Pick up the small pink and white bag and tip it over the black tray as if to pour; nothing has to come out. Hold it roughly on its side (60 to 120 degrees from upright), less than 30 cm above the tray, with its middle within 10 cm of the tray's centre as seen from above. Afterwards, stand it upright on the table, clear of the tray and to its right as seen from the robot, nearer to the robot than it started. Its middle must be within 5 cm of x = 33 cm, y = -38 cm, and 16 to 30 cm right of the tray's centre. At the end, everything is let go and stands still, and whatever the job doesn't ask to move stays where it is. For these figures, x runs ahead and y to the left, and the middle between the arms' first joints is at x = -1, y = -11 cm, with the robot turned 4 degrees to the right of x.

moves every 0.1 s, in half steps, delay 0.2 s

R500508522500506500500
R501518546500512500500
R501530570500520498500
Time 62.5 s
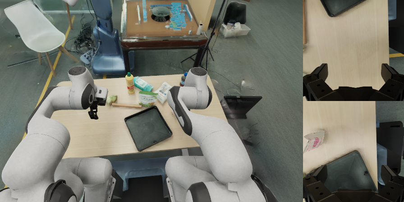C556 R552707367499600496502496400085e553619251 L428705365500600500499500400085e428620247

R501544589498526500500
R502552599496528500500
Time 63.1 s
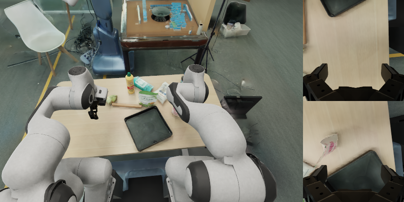C556 R553714382500600500486500401085e553614268 L428705365500600500499500400085e428620247

R498566580496530500500
R497560568496528502500
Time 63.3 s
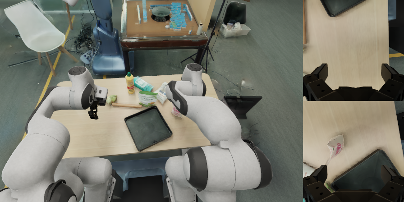C556 R553717387500600500481501402085e552612274 L428705365500600500499500400085e428620247

R498552558498524502500
R499544548498520502500
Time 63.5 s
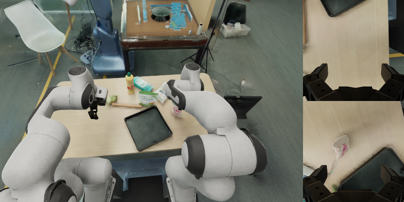C556 R553722393501600500472500404085e552611283 L428705365500600500499500400085e428620247

R498536540500516500500
R499532532500514500500
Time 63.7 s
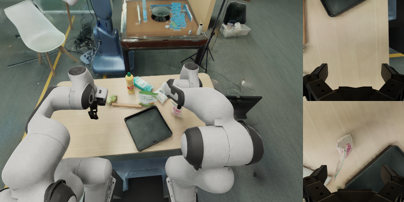C556 R553725396500600500468500405085e552611288 L428705365500600500499500400085e428620247

R497530526500512500500
R500528524498512500500
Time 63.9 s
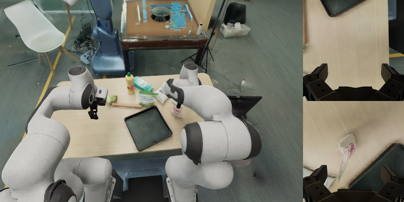C556 R553727398500600500465500406085e552611291 L428705365500600500499500400085e428620247

R500528522498512500500
R502528524498510500500
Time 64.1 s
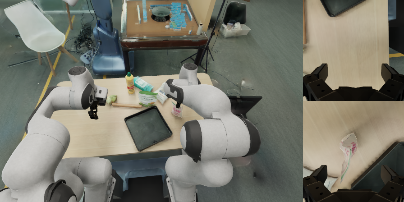C556 R552728399500600500463500407085e552611293 L428705365500600500499500400085e428620247

R502528524500510500500
R500524520500508500500
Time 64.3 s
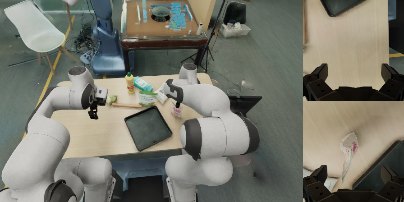C556 R552729400500600500462500408085e552612294 L428705365500600500499500400085e428620247

R500520516498506500500
R501514512
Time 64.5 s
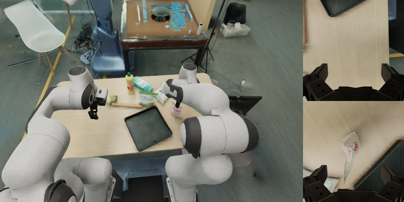C556 R553730401500600501460501408085e552612295 L428705365500600500499500400085e428620247

R501512510
R501512510
